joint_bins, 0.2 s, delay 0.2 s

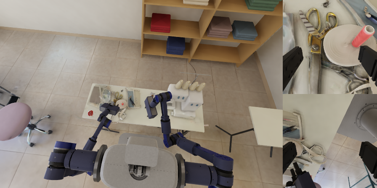R joints -67 116 69 -101 -5 128 97, 394 -21 241, 0 19 -98, -94 -33 -7, 67. L joints 87 93 -66 -105 12 64 -14, 485 289 91, 70 -15 -70, -20 -98 1, 60. Camera 19 9 1312, 44 3 -90, 11 -99 2

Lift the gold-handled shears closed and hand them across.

128 128 128 128 128 128 128 203 129 126 125 129 126 124 130 186
